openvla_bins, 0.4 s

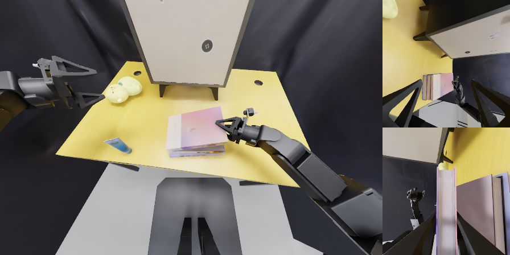R 110 -10 426, -85 -29 44, 27 47 84, 33. L -302 -133 342, 75 -32 57, 41 -45 -79, 99. Base. Camera 503, 0 -50 -87

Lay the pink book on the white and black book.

127 128 128 128 128 129 255 128 128 128 128 128 128 253 128 128 128
